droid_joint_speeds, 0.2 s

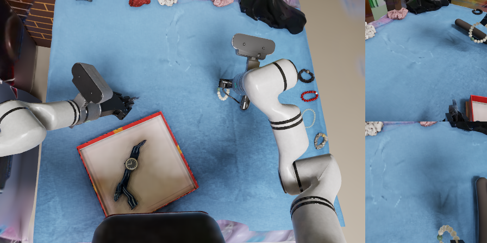R joints 44 104 -87 -83 -156 -99 211, 451 -249 119, 35 -6 -94, -16 -99 1, 6. L joints -35 -87 126 92 117 43 -173, 405 51 104, 38 -56 -74, -81 -58 1, 16. Camera 142 1 851, 26 -14 -96, -4 -99 13

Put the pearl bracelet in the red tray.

[-0.10, 0.18, -0.15, -0.64, -0.10, -0.44, 0.34, 1.00, 0.27, 0.00, 0.02, 0.78, 0.88, 0.56, -1.08, 1.00]
